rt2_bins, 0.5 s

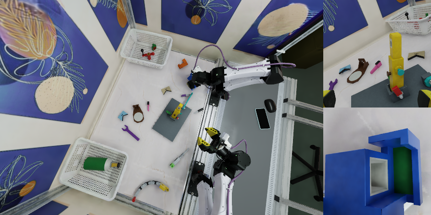R 187 -343 45, 36 -38 -85, -62 -78 9, 91. L 89 42 212, 89 -46 -4, -44 -82 -36, 70. Camera 293 115 847, 8 -22 -97, -95 -31 -1

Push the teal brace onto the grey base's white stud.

0 114 139 157 127 129 128 1 128 128 128 128 128 128 64
